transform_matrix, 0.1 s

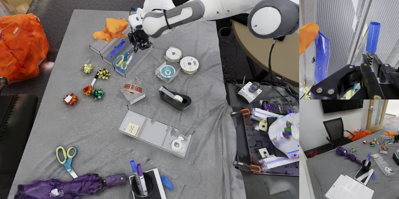R 673 -440 53, 35 9 -93, -89 33 -31, 13. Camera 555 261 852, 3 -45 -89, -100 -6 0
matrix: -0.278 -0.893 0.353 0.673 -0.940 0.328 0.090 -0.440 -0.196 -0.307 -0.931 0.053; gripper: 0.013

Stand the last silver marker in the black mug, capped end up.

matrix: -0.313 -0.900 0.303 0.648 -0.942 0.334 0.017 -0.427 -0.117 -0.281 -0.953 0.120; gripper: 0.000
